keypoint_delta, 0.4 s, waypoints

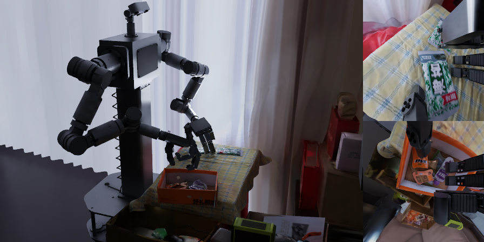R -5 769 1539, -13 97 -21, -90 -3 43, 49, tips -60 -62 140, -71 -118 137, -47 -137 136, -6 -90 63. L 115 876 1966, 0 100 9, 71 6 -70, 84, tips -58 67 139, -76 159 130, -56 190 129, -11 105 32. Camera 897, 0 34 94, 100 0 0

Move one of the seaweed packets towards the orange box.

R500500500504500498496500502t500500500i500501500m500501500r500500501 L495502505493499505511503487t501505497i503494499m504492501
